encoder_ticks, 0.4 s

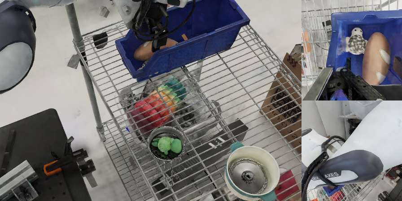R joints 29 53 3 -73 -1 122 30, 629 378 111, -7 -1 -100, -2 100 -1, 71. Camera 365 -259 904, 20 49 -85, 92 -39 0
2374,2651,2079,1215,2035,3437,2387,71

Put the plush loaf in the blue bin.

2368,2505,2084,1106,2041,3386,2385,81
